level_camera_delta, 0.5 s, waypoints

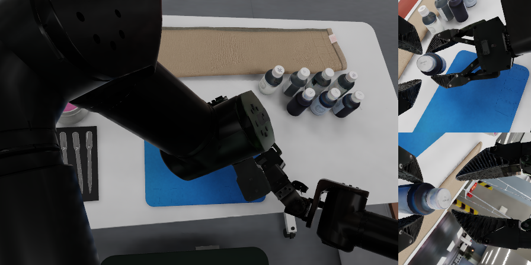R 221 768 354, -52 16 84, 70 -47 53, 48. L 198 704 317, 25 87 43, -84 42 -35, 40. Camera 855, 17 91 38, 98 -18 0

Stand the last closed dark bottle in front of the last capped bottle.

R500500500500500500482 L496487497501500500502
